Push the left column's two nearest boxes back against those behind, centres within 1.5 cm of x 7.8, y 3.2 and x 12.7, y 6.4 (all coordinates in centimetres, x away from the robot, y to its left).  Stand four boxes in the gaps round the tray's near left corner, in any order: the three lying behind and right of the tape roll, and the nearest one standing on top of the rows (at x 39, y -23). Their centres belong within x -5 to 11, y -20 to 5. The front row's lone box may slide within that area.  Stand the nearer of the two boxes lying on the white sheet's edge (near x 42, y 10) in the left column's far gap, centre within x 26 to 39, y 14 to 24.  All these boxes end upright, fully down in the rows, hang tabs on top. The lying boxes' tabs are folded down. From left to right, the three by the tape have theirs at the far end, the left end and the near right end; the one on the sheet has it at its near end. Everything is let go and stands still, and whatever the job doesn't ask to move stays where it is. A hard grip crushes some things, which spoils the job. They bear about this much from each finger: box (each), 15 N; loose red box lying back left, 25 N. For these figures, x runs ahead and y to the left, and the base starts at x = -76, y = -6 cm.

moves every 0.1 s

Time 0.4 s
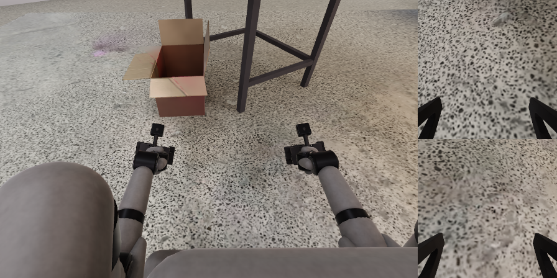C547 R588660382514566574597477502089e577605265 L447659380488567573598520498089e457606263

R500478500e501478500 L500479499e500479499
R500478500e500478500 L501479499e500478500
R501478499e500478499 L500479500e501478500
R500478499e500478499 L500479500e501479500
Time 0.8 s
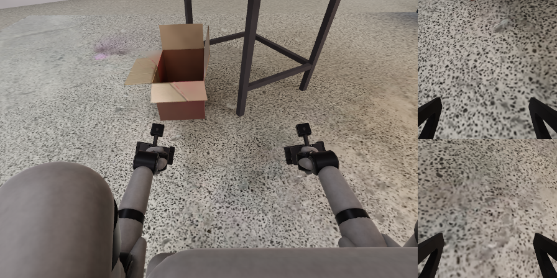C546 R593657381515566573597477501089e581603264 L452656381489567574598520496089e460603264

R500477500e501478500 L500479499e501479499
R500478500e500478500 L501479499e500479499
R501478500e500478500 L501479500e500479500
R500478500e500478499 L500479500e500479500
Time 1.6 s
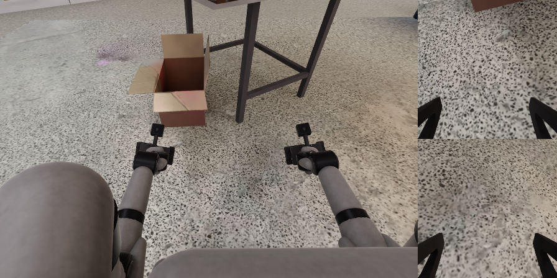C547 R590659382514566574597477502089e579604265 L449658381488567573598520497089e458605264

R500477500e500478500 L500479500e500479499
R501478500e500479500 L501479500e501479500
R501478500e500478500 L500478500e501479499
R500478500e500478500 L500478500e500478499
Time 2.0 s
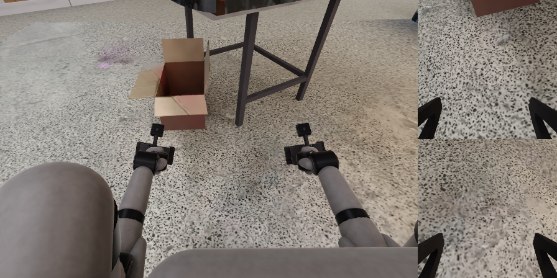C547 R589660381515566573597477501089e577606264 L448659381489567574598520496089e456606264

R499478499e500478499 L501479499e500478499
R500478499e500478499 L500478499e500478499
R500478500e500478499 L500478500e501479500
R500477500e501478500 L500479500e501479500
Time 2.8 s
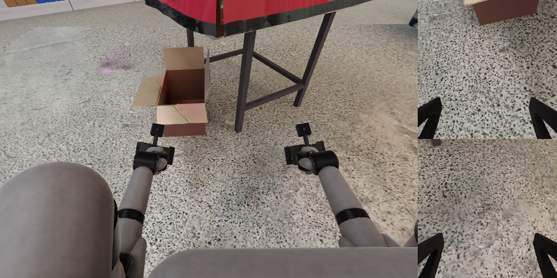C546 R588653387515566573597477501089e576599271 L447652388489567574598520496089e456599271

R500478500e500478500 L500479499e501479499
R500478499e500478499 L500479499e501478500
R500478499e500478499 L500479500e501478500
R500478500e501478500 L501478500e500479500
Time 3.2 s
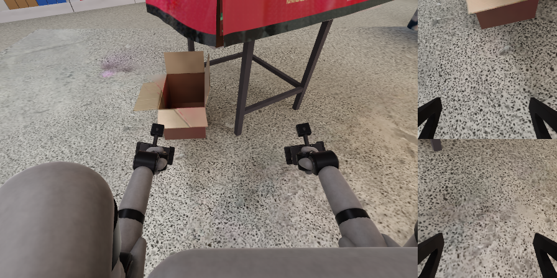C546 R590659388515566573597477501089e579604271 L449658387488567573598520497089e458605270

R500478500e501479500 L501479499e500479499
R501477500e500479500 L500479499e501479499
R500478500e500478499 L500479499e501479500
R500478499e500478499 L500478500e501478500
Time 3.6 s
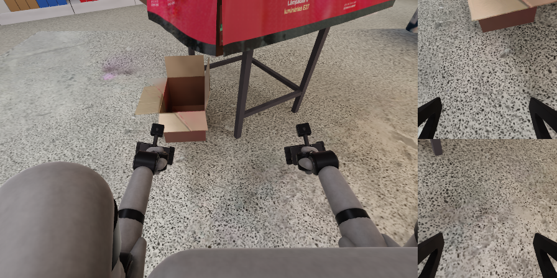C546 R588657382515566573597477500089e575602266 L447656384489567574598520496089e455603267

R500477499e500478499 L500479500e500478500
R500478500e500478500 L501479499e500479500
R500478500e501478500 L500479499e500479499
R500478500e501478500 L500479500e501479500
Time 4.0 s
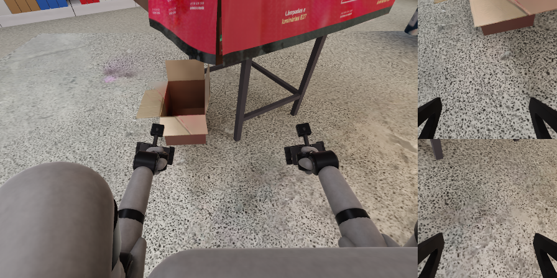C546 R589660385515566573597477500089e577606268 L448660386489567574598520496089e456607269

R501478499e500478499 L500478500e501479500
R501478500e500479499 L501478500e501479500
R500477500e500478500 L501479500e500479499
R500478500e500478500 L500479499e500479499
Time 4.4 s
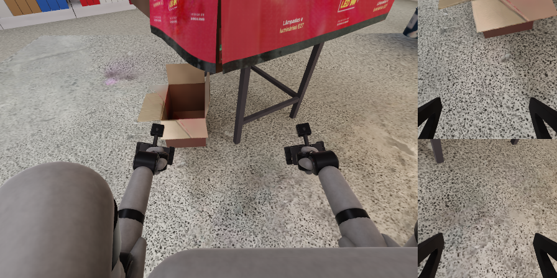C547 R587657382515566573597477501089e575603266 L446657382489567573598520496089e454603265

R500478500e500478500 L500478500e500478499
R500478499e500478499 L500479499e501478499
R500478499e500478499 L500478500e501479499
R500478500e501478500 L501478500e501479500
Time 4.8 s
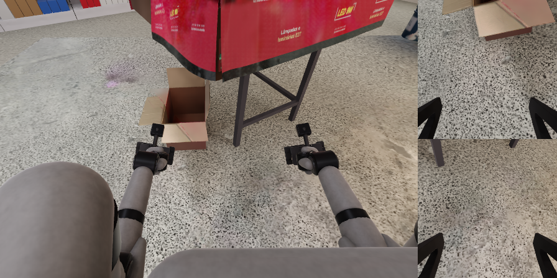C547 R587657388514566574597477503089e577603271 L446656386487567573598520498089e457603269

R500477500e501478500 L501479500e500479500
R501477500e500478499 L500479499e500479499
R501478500e500478500 L500478500e500479499
R500478500e500478500 L500478500e501479499
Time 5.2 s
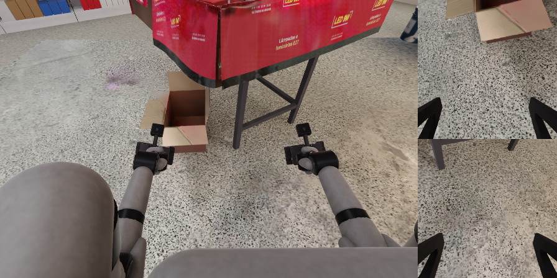C547 R589658383515566573597477501089e577604267 L448657384489567574598520496089e457604267

R500478499e500478499 L500479499e501479499
R500478499e500478499 L500479499e500478499
R500478500e500478500 L500478500e500478500
R500478500e500478500 L500478500e500479500
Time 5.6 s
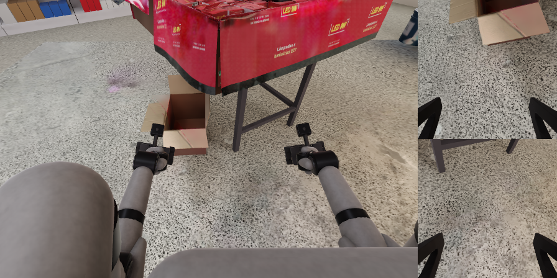C546 R590657382516566573597477500089e577603266 L449656384490567574598520495089e456603267

R500477500e501478500 L501479500e501479499
R500483500e501484500 L501484500e501485500
R500491500e500491500 L500492499e500492499
R501497499e500497499 L500498499e500497499
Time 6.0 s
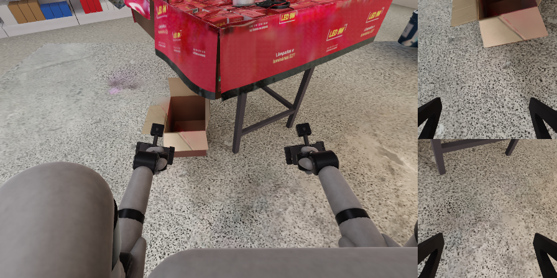C546 R585656387515566573597477501089e573602270 L444655388489567574598520496089e452602271

Re500498499 Le501498500
Re500498500 Le501498500
R500498500e500498500 Le501499499
R500498500
R500498500
R500498500
L500498500
hold
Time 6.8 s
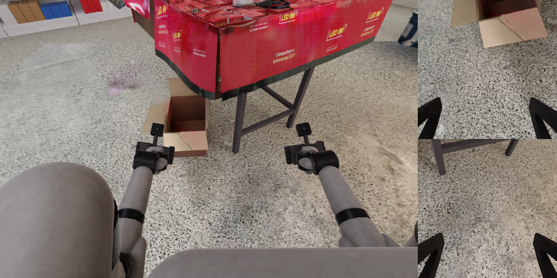C546 R585656387515566574597477501089e573602270 L444655388489567574598520496089e452602271

R500492500e500492500 L500492500e500492500
R501485500e500485500 L500485500e500485500
R500480500e500480500 L500480500e500480500
R500478500e500478500 L500479500e500478500
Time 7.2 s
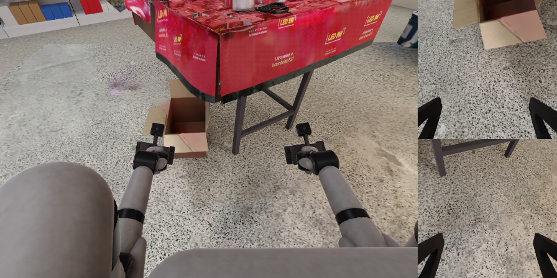C547 R588657382516566573597477500089e575604265 L447657383489567574598520495089e454604266

R500478500e500478500 L500479500e500478500
R500479500e500478500 L500479499e500478500
R500479499e500478500 L499479499e500478499
R500479499e500478500 L500479500e500478500
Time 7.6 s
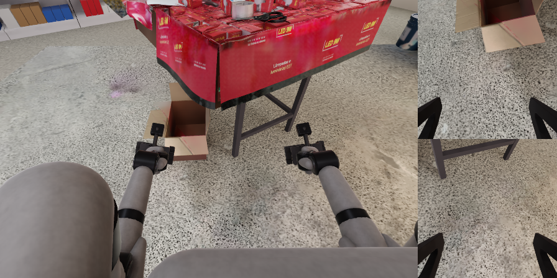C546 R590654383515566574597477501089e578600266 L449653383489567574598520496089e458600266

R500479500e500478500 L500478500e500478500
R500479500e500478500 L500478500e500479500
R500479499e500479500 L500479500e500479500
R500480499e500479500 L500479500e500478500
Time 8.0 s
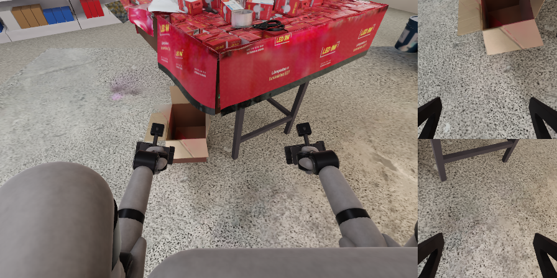C546 R590656382515566574597477501089e578602265 L449655382489567574598520496089e458602265

R500479500e500478500 L499479499e500478500
R500479499e500478500 L500479499e500478500
R500480499e500478500 L500479500e500478500
R500480499e500478500 L500478500e500478500
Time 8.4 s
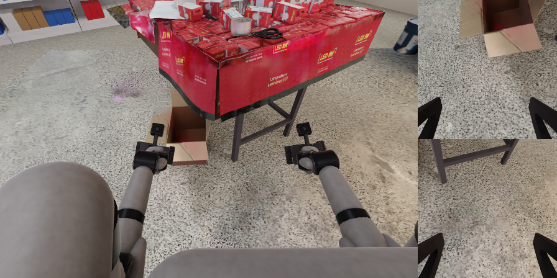C547 R595659383516566573597477499089e581605266 L454658385490567574598520495089e461605268

R500479500e500478500 L500478500e500478500
R500480500e499479500 L500479500e500478500
R500480499e499479500 L500479500e500479500
R500481499e500479500 L500479500e500479500
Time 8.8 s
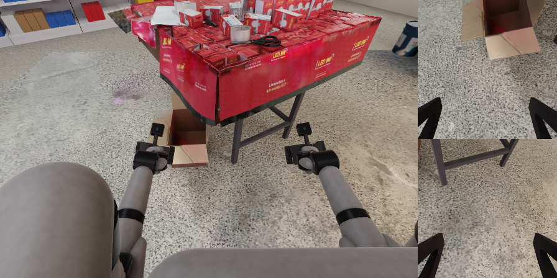C546 R593656381515566574597477501089e581602264 L452655381489567574598520496089e461602264

R499480499e500478500 L500479500e500478500
R500479500e499478500 L500479500e500478500
R500479500e499478500 L500479499e500478500
R499480499e500478500 L500479500e500478499
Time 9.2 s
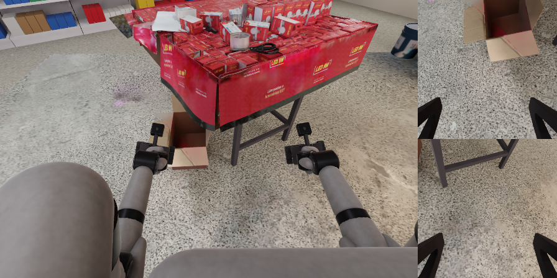C546 R595658386516566573597477499089e581604269 L453657389490567574598520495089e460604271

R499480499e500478500 L500479500e500478500
R500479500e499478500 L500478500e500478500
R500479500e499478500 L500478500e500479500
R499480500e500479500 L500479500e500479500
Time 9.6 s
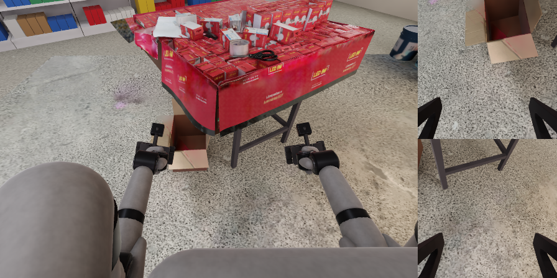C546 R584654385516566573597477500089e572600269 L443653387489567574598520496089e451600270

R499480499e500479500 L500479499e500479500
R500480499e499478500 L500479499e500478500
R500479500e499478500 L500478500e500478500
R499479500e500478500 L500479500e500478500
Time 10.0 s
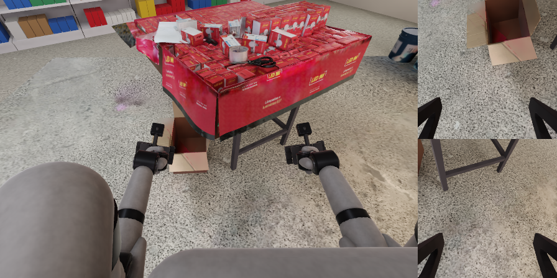C546 R587656383515566574597477501089e575603267 L445656383488567574598520497089e454603266

R499480500e500478500 L500479500e500478500
R500480499e499478500 L500479500e500478500
R500480499e499479500 L500479500e500478500
R499480499e499479500 L500479500e500479500
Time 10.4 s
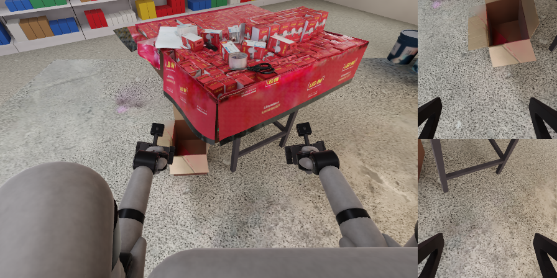C547 R590657381515566574597477500089e577604264 L449656382489567574598520496089e457604265

R499480500e500478500 L500479500e500479500
R499479500e500478500 L500479500e500478500
R500481500e499480500 L500480500e500480500
R500488500e499487500 L500488499e500487500
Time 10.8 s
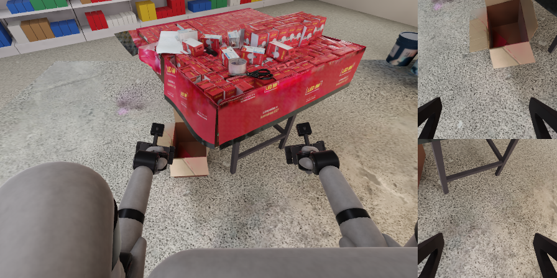C547 R583660382515566574597477500089e571607265 L442659382489567574598520496089e450607265

R499495500e500494500 L500494500e500494500
Re500498500 Le500498500
Re499499500 Le500499500
Re499499500 Le500499500
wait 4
L503495504501502500500e497497501
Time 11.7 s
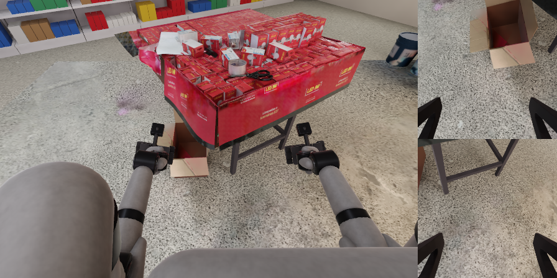C546 R589658384515566574597477501089e577604268 L448657384489567574598520497089e456604268

L511481514503508500500e490492507
L522462528506516500500e479483515
L531441538509523500500e469472522
L536427539509528502500e461461527
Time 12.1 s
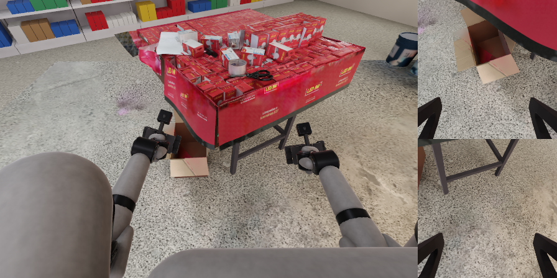C546 R589658384515566574597477501089e577604268 L459643394509562578594520474089e447596273

L537423530507532504500e456449528
L533425515504534506500e453438525
L521431499500533508500e453427519
L506438485496531510500e456417511
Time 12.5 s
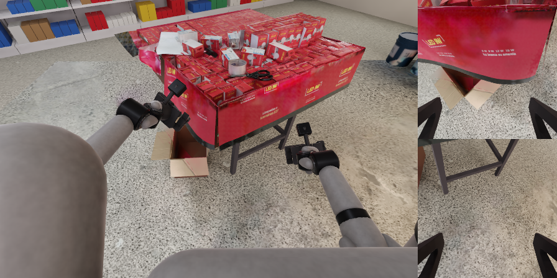C546 R589658384515566574597477501089e577604268 L474617397541563566570524433089e430572281

L487443472492527511500e461411500
L470446462490521511500e467409488
L457447456489515509500e474411476
L450447451488510507500e482417466
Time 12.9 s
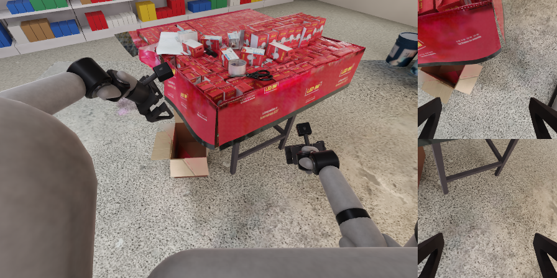C546 R589658384515566574597477501089e577604268 L464599379549578540545517412089e418539276

L448446449489505504500e489426458
L453447450490502501500e495437454
L460453453492500499500e499451455
L470460460495499498500e501463459
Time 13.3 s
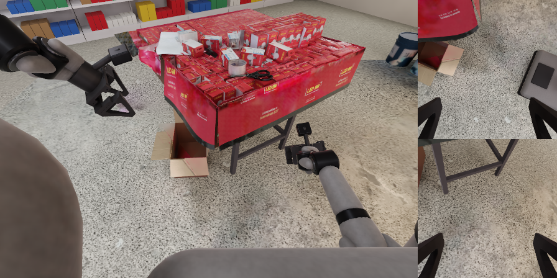C546 R589658384515566574597477501089e577604268 L447581359550583526542503409089e416516260

L480470469497498498500e502475468
L489481481499499498500e502486480
L497491492e501494492
L501498497
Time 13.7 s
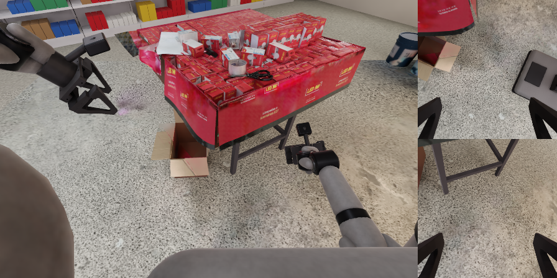C546 R589658384515566574597477501089e577604268 L442574352551582526544501410089e417510252

L502500499
L502500498
L502500498
hold
hold
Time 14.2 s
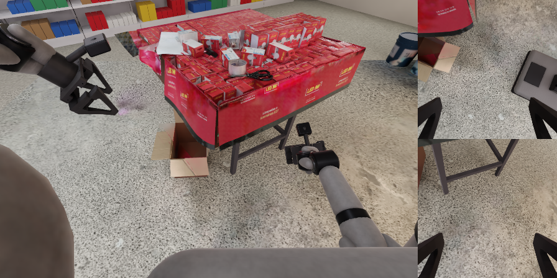C546 R589658384515566574597477501089e577604268 L443574352551582526543501410089e417510252

R497496502501499500500e501498501
R488487511503497501500e502496505
R475473522505493502500e505492511
R460455533508489503500e508487518
R451439539511486503500e511482523
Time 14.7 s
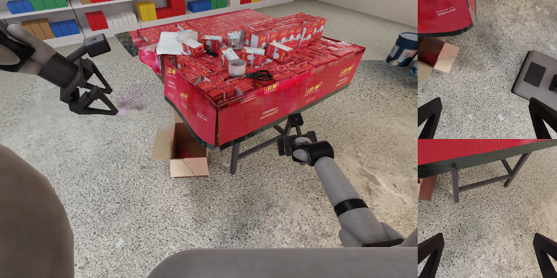C546 R577648392504562578597480510089e579601272 L443574352551582526543501410089e417510252

R439428540513483504500e513477526
R429422535513481504500e514472529
R422417526513479503500e515466531
R418417515512477502500e516461530
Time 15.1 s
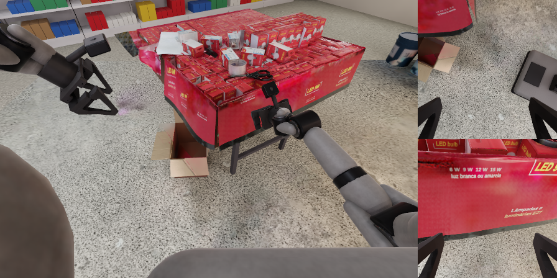C546 R545620403477550584592483536089e584590284 L443574352551582526543501410089e417510252

R418421501510476501500e516456529
R420429486508476500500e516451527
R425439472505476499500e516447523
R436453461502477497500e515443519
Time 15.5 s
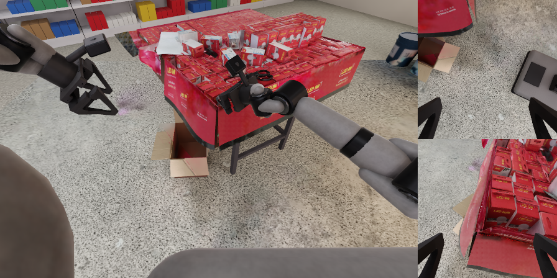C546 R511596394448545573573480565089e590571294 L443574352551582526543501410089e417510252

R449465453499479495500e514439515
R463478447496481493500e513437509
R479488445495484491500e512436503
R496497445493488490500e510436497
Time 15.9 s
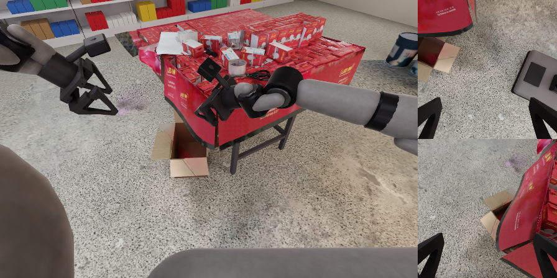C546 R496592370436557552551480584089e594547297 L443574352551582526543501410089e417510252

R511503447491493489500e509437490
R524505452490497489500e507439485
R532506456490501489500e506442480
R540505460490504490500e505447475
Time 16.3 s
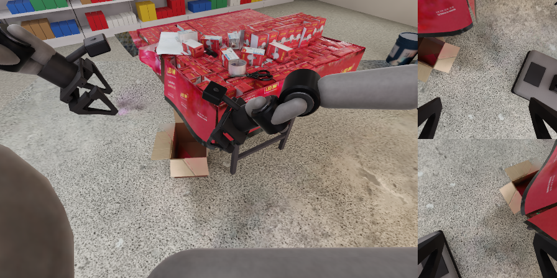C546 R506598348446575537544488589089e597524291 L443574352551582526543501410089e417510252

R543503463490507491500e505451472
R545501467491510492500e504456469
R544498470493511494500e503462468
R541496473494512495500e502467468
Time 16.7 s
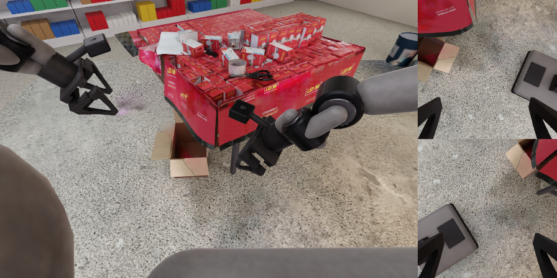C546 R525602332460586531554495584089e598508280 L443574352551582526543501410089e417510252

R537495477494513496500e502472469
R531494481496512498500e501478472
R526494484497511499500e501482475
R520495487498509499500e501487480
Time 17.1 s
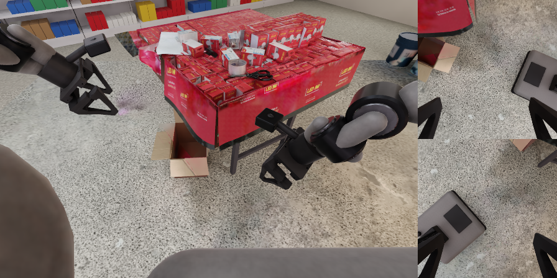C546 R538602324469591529566499575089e599500270 L443574352551582526543501410089e417510252

R512495492499507500500e500491485
R507496495500505501500e500494491
R502497499e501497495
R499497501
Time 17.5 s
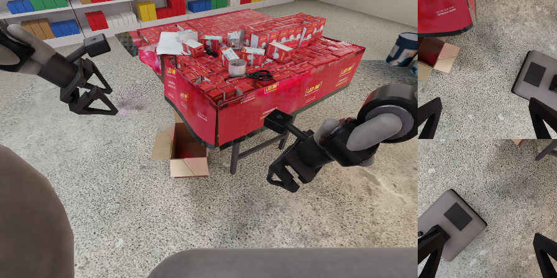C546 R541601322471591530570499572089e599498266 L443574352551582526543501410089e417510252

R498497501
R498497501
R498498500
R499498500
hold
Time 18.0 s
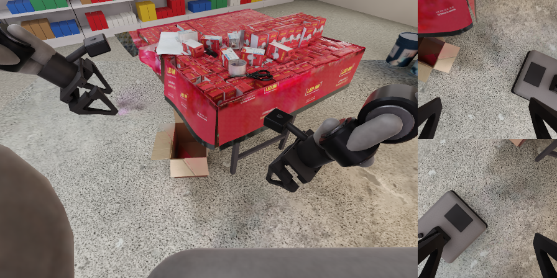C546 R541601322470591530570499571089e599498266 L443574352551582526543501410089e417510252

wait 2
B505501500
B510502499
B514503498
B518504497
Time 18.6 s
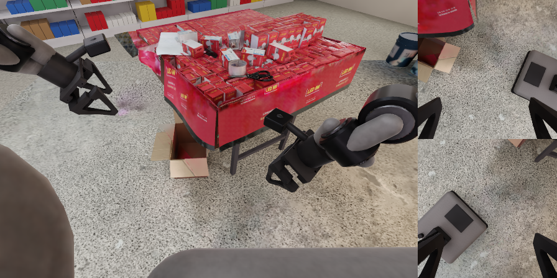C547 R544597320470591531571499571089e602494264 L446570351551582525543501410089e420506251

B519505496
B519505496
B519505497
B518505497
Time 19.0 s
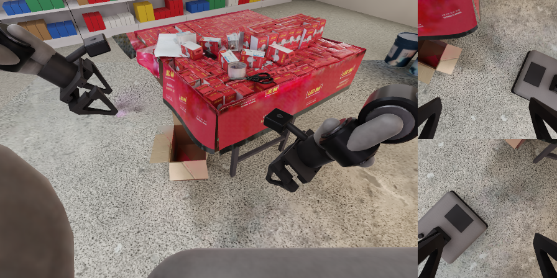C547 R539600322471591531571499570089e596497265 L441573353552582525542501409089e414509254

B518505497
B518505496
B519505496
B519505497
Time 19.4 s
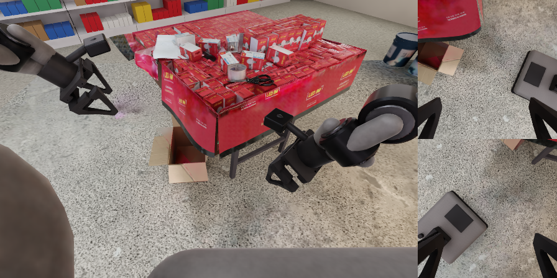C546 R539601321470591531571499570089e597498264 L441575352552582525543501410089e414510252

B519505497
B519505497
B519505496
B518505496
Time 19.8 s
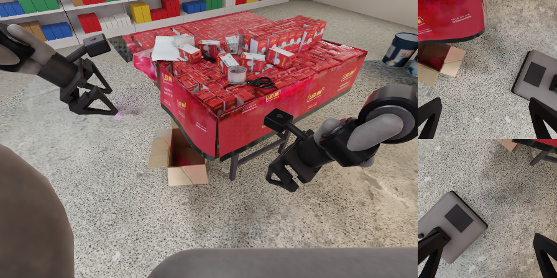C547 R541602320470591530571499571089e599499264 L443575350551582525543501410089e416511251

B518505496
B518506497
B519506497
B519506497
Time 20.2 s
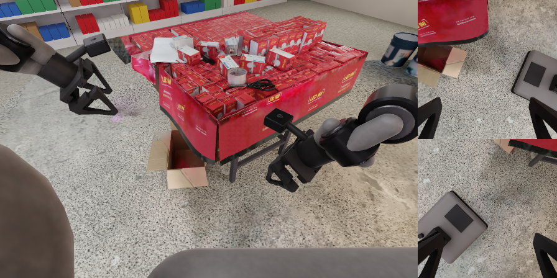C546 R540601323470591530570499572089e598499268 L441575352551582526544501410089e416510252

B519505496
B519505496
B519505496
B519505497
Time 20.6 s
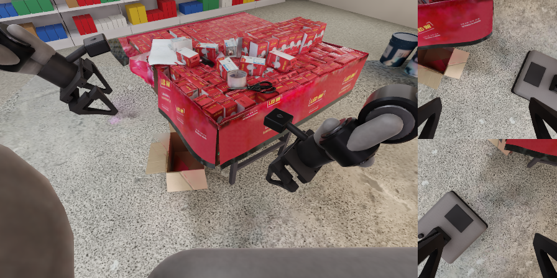C546 R539601322471591531571499570089e596498265 L441574353552582525542501409089e414510254

B519505497
B518505496
B518505496
B518505496
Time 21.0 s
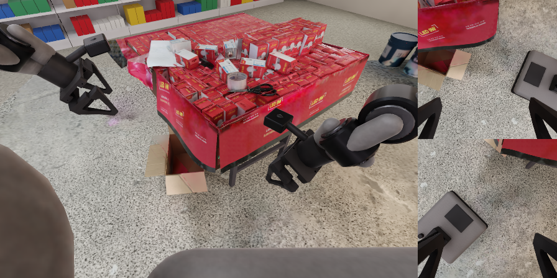C546 R541594324470591530571499571089e599492268 L443568354551582525543501410089e416504254

B518505497
B519505497
B519505497
B519505496
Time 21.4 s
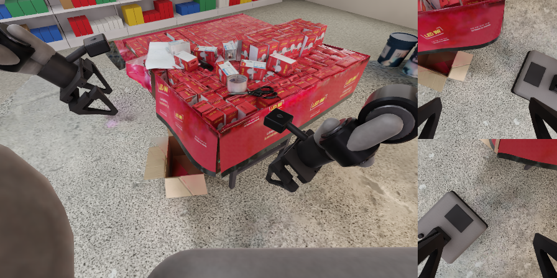C546 R539599322470591531571499571089e597496266 L441572353551582525543501410089e415508253

B519505496
B519505496
B518505497
B518505497
